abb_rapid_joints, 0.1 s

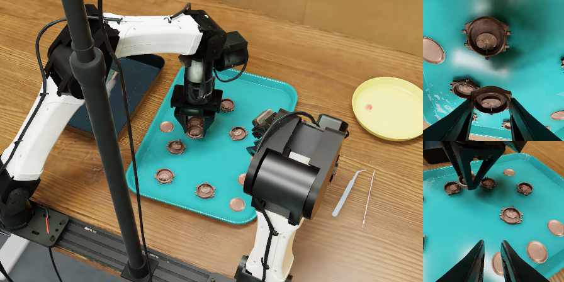R joints -5 93 32 1 -53 -57, 304 -136 66, 36 78 -51, 92 -39 6, 14. L joints -35 131 106 -75 7 -51, 315 3 53, -22 -1 -98, 25 -97 -5, 37. Camera -343 -303 999, 55 22 -81, 38 -93 0
T_ROB_R: MoveAbsJ [-4.5,92.9,31.7,0.9,-53.4,-57.2], vmax, fine, tool0;
T_ROB_R: g_MoveTo 14.5;
T_ROB_L: MoveAbsJ [-34.7,131.0,105.8,-75.2,7.1,-50.9], vmax, fine, tool0;
T_ROB_L: g_MoveTo 36.7;

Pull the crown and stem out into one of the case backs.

T_ROB_R: MoveAbsJ [1.6,95.8,29.9,12.0,-55.2,-45.7], vmax, fine, tool0;
T_ROB_R: g_MoveTo 14.2;
T_ROB_L: MoveAbsJ [-32.5,126.1,103.1,-73.3,8.8,-63.7], vmax, fine, tool0;
T_ROB_L: g_MoveTo 25.5;
